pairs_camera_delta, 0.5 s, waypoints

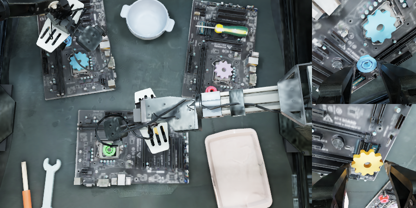R 1 56 816, 4 18 98, -27 -95 19, 54. L -250 -178 852, -10 23 97, -48 84 -25, 32. Camera 865, 3 -19 -98

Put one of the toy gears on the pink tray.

R: position x=+80 y=+45 z=-31 rotation rx=-0.1 ry=-2.5 rz=-2.4 grip=-41 | L: position x=+110 y=-39 z=-29 rotation rx=+2.7 ry=-3.9 rz=-23.8 grip=-32
